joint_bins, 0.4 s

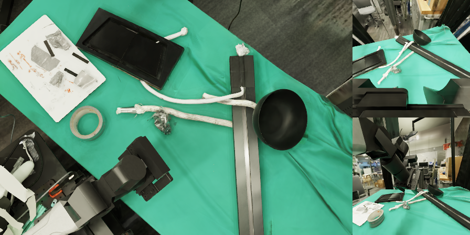R joints 0 75 78 -48 0 -1, 335 -2 217, 71 -1 -70, 0 -100 1, 73. Camera 344 -109 1370, 10 15 -98, 80 -60 -1

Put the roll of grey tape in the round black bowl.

158 116 102 155 128 128 176
